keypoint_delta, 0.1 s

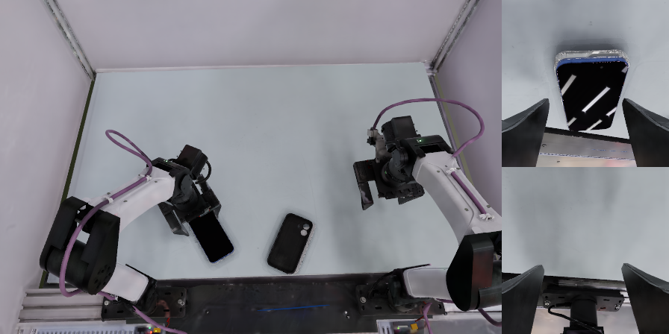R 306 860 379, -3 98 18, 99 0 16, 88. L -153 931 354, 5 99 9, 85 -9 51, 82. Camera 972, -2 87 48, 100 2 0

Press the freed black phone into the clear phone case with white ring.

R500500500 L511493500460508468530495512
